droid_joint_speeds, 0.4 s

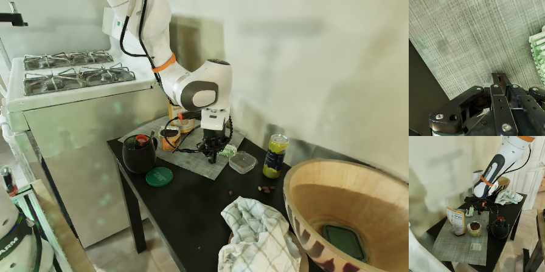R joints 18 32 -18 -121 19 151 87, 571 -5 15, 0 0 -100, 98 -17 0, 8. Camera 102 -418 505, 61 59 -53, 72 -70 4

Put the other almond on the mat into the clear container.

[0.00, -0.20, -0.09, 0.03, -0.14, -0.22, -0.14, 1.00]
